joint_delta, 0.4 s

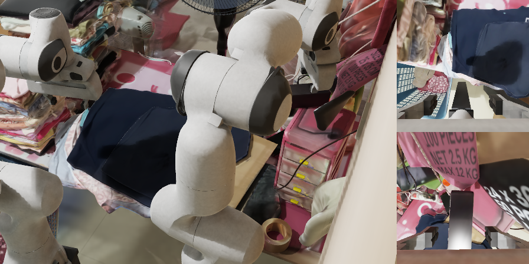R joints -17 -2 -2 -117 -1 114 93, 509 -410 364, -2 0 -100, -92 -38 2, 69. L joints 0 -39 0 -159 -1 119 44, 326 225 313, -1 -1 -100, 2 -100 1, 78. Camera -580 -341 1228, 68 15 -72, 22 -98 0

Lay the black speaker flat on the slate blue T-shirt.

R497515501516491486506501
